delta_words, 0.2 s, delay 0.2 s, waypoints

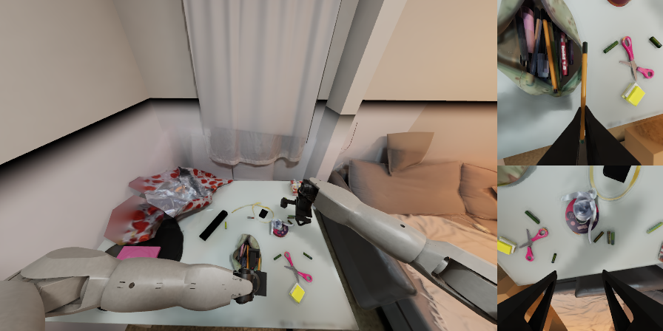R 256 650 419, 0 100 0, 24 0 97, 72. L 36 724 182, 24 93 28, 97 -21 -16, 5. Base. Camera 813, 0 61 79, 100 0 0

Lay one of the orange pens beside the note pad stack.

R right 2 away 2 tipaway 0 open 2 L right 40 down 10 near 10 tipaway 3 ccw 1 tipright 1 close 5 B500500500
